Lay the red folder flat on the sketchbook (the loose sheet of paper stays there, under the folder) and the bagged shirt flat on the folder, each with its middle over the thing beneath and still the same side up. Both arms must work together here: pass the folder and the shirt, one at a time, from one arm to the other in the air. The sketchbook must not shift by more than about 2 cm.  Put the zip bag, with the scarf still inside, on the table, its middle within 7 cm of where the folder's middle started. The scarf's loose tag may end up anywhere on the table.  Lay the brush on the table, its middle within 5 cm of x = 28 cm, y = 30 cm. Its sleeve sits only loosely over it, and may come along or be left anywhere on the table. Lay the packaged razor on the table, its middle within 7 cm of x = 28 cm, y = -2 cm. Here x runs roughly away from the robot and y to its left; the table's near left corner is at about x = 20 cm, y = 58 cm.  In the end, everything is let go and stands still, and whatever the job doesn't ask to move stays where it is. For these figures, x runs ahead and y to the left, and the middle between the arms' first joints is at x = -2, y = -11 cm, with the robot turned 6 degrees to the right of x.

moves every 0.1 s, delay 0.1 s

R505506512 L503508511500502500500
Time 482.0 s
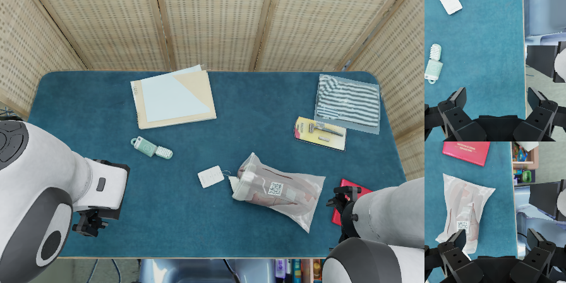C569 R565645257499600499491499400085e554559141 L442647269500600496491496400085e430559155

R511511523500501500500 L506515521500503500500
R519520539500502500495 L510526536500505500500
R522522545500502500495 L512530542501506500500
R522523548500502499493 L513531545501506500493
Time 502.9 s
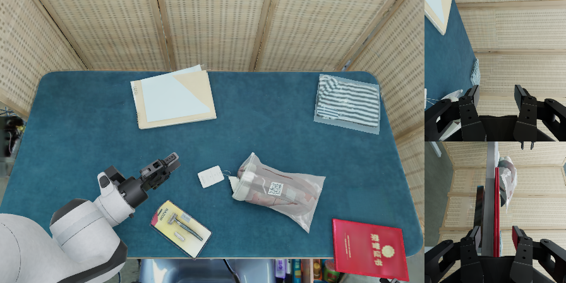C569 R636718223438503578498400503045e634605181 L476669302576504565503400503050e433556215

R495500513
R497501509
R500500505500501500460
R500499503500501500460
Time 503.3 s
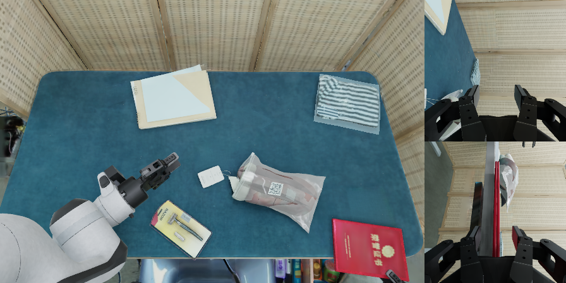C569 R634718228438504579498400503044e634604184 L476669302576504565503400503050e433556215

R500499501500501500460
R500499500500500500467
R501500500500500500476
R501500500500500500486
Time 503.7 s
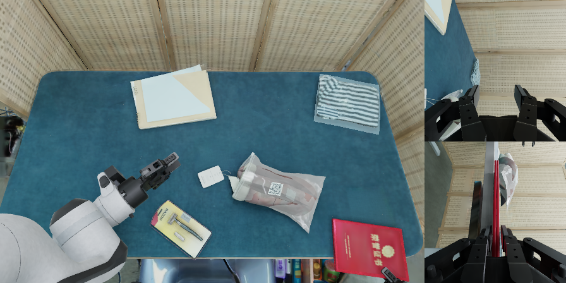C569 R634718228438503579499400503012e634604184 L476669302576504565503400503050e433556215

R501501500499500499491
R501501500499500499491
R501501500500500499491
hold
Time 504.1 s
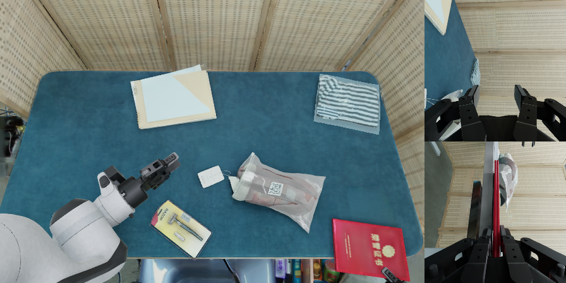C569 R634717228438503579498400503009e633603184 L476669302576504565503400503050e433556215

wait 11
R500489500
R500476500
R499457501
R497445502
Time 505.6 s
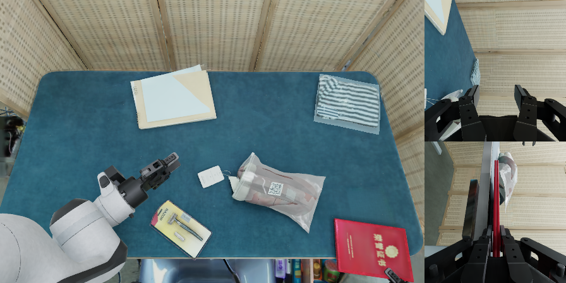C569 R635713228439505579497400504009e631599184 L476669302576504565503400503050e433556215

R496442507
R496443512
R492444518
R490446521
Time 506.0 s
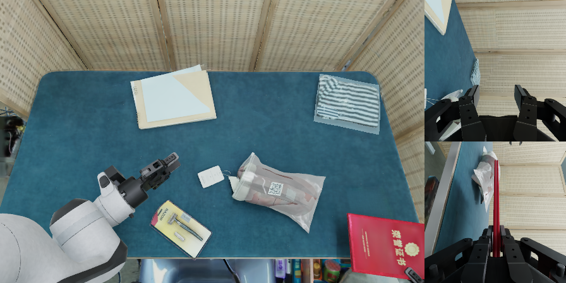C569 R635691231439505579496400504009e621582184 L476669302576504565503400503050e433556215

R478458525
R468469529501499502491
R454484535
R449490539501498501491
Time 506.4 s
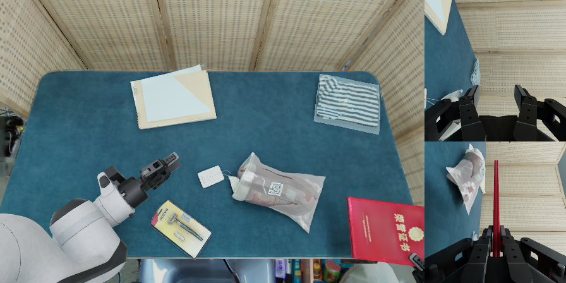C569 R626676242438505578497400504009e608570186 L476669302576504565503400503050e433556215

R445493539
R445493539501499501491
R446493539501499501491
R446493539
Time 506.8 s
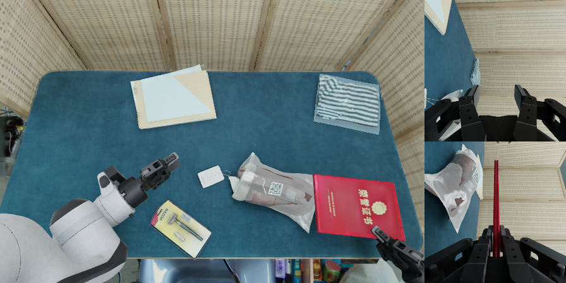C569 R604675258436505577497400504009e598564191 L476669302576504565503400503050e433556215

R447493539501498501491
R446493539
R447493539501498501491
R446493539
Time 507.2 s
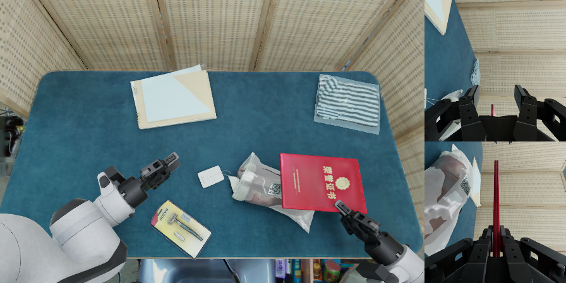C569 R582674275434505575497400504009e589561197 L476669302576504565503400503050e433556215

R446493539501499501491
R447493539501499501491
R447493538501498500491
R447494539
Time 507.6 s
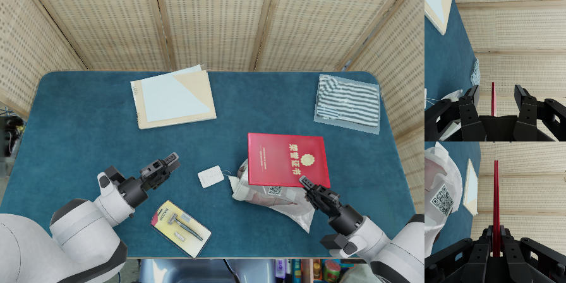C569 R560673291432505573497400504009e581560203 L476669302576504565503400503050e433556215

R447494539501499501491
R447495539501498502491
R449495540 L507500503
R449495540501499501491 L513501505
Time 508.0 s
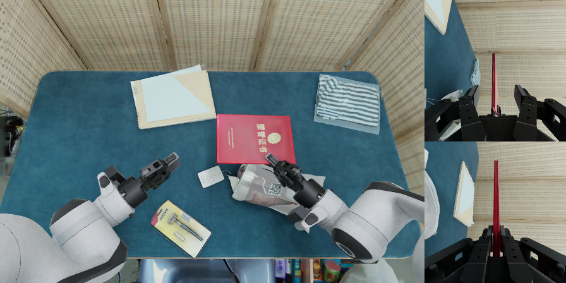C569 R538672307430505572497400504009e575561210 L476669302576504565502400503050e433556216

R459495530 L523502508
R471496521 L526503511
R491496509 L528502512500501500500
R497497502 L528502512
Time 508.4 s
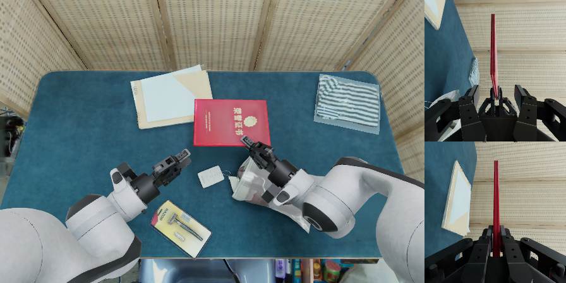C569 R523671318430505571497400504009e572563216 L485669305576503564502400502050e436557217

R499496499 L524503512
R499496499 L523503513
R498495499 L519502515
R498495499 L516502516
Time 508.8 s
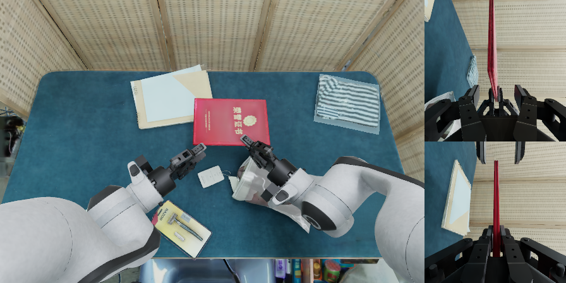C569 R523671319430505571497400504009e572564217 L495669310577503564502400502050e440558220

R499497499 L514503516
R499498499 L514503516
L511502513
L508502510
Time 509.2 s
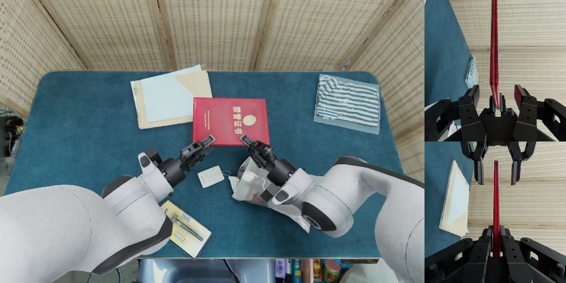C569 R523671318430504571498400503009e572563216 L501670316577503564502400502050e443560224

L503502505500500500460
L502502502500500500460
L501501501500500500460
L501501500500500500463
